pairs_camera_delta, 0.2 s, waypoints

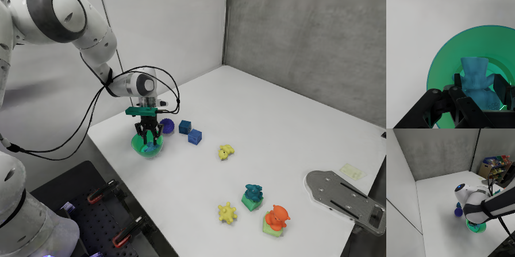R -204 67 913, 0 97 23, -97 -6 24, 47. Camera 737, -2 -73 -68

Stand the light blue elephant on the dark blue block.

position x=-4 y=+25 z=+6 rotation rx=+0.4 ry=-0.1 rz=+0.6 grip=+1
